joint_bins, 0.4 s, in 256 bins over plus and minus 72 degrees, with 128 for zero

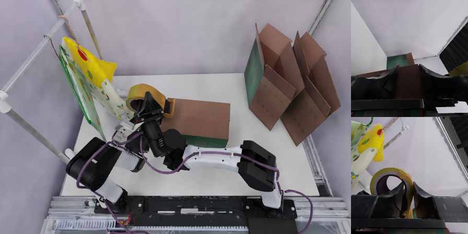R joints 73 114 85 61 39 -79, 281 167 388, 80 46 39, -2 -63 78, 25. L joints -29 90 17 86 -20 -84, 355 140 224, 97 -13 19, -19 1 98, 55. Camera -147 24 953, 53 5 -85, 3 -100 -5

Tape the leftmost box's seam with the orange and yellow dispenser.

120 92 108 100 129 145 0 129 127 128 127 132 129 166
